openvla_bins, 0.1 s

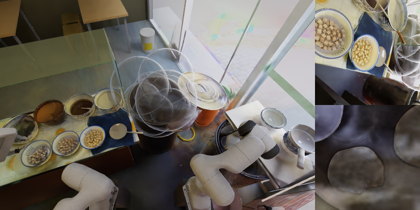R 620 452 1408, -12 47 88, 40 83 -39, 67. L -696 202 827, 57 14 81, 57 -77 -27, 76. Camera 1219, 1 -56 -83

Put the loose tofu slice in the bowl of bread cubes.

127 130 138 134 124 121 218 128 128 128 128 128 128 255
